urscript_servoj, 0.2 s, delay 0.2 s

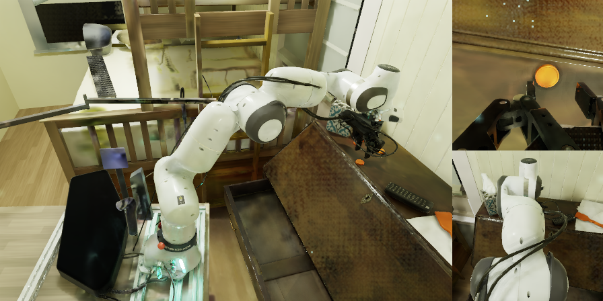R joints 17 31 4 -73 -2 109 3, 689 252 311, 4 4 -100, -33 94 2, 48. Camera 129 -658 1015, 3 80 -60, 100 -4 0
servoj([0.2939, 0.5413, 0.0726, -1.2798, -0.0365, 1.9051, 0.0502])
rq_move(114)

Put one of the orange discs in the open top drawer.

servoj([0.3068, 0.5938, 0.0669, -1.1848, -0.0533, 1.8520, 0.0719])
